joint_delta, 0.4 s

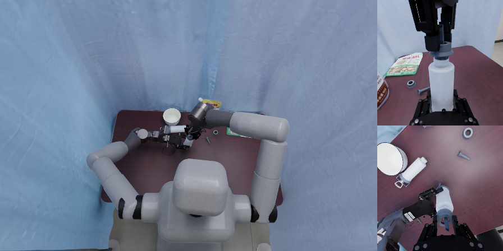R joints 131 5 -131 -92 -135 -3 -55, 398 19 229, 9 12 -99, -57 -81 -15, 30. L joints -66 41 109 -69 -70 -39 -55, 408 32 117, -9 -98 -15, -99 10 -8, 43. Camera -124 41 1285, 48 -1 -88, 2 -100 2

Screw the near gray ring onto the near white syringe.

R484492493501493495513495 L500500500500500500500457
